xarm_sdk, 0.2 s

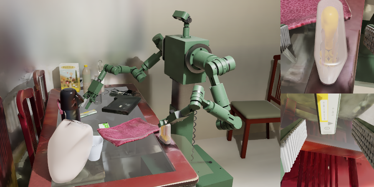R 689 -254 79, 59 24 -77, -37 93 0, 57. L 287 317 130, 11 -76 -64, -99 -14 0, 83. Camera 943 1678 878, -32 -88 -34, -94 34 0
right.set_servo_cartesian([688.5, -254.1, 79.4, 179.9, 39.8, -158.0])
right.set_gripper_position(564)
left.set_servo_cartesian([287.3, 317.0, 129.6, 179.9, -50.0, -82.0])
left.set_gripper_position(832)

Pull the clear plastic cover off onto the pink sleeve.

right.set_servo_cartesian([688.6, -254.1, 79.5, 179.9, 39.8, -158.1])
right.set_gripper_position(579)
left.set_servo_cartesian([284.1, 310.6, 119.3, 179.6, -50.1, -81.8])
left.set_gripper_position(850)
